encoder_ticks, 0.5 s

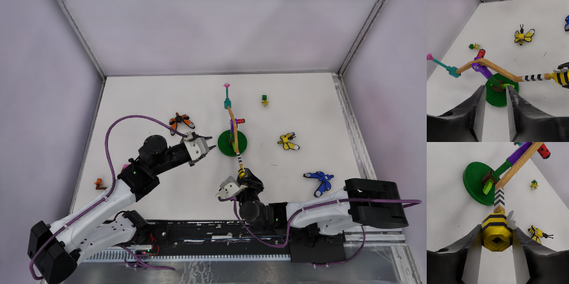R joints 86 76 21 33 66 -21, 175 -62 134, 93 32 -16, 35 -68 65, 34. L joints -42 53 38 8 19 25, 229 44 267, 47 -87 -12, -84 -40 -36, 24. Camera -150 17 968, 48 2 -88, -1 -100 -3
3028,2917,2288,2422,2800,1811,34,1569,2649,2477,2136,2268,2328,24

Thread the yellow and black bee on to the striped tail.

3024,2924,2293,2435,2805,1808,0,1569,2649,2477,2136,2268,2328,23
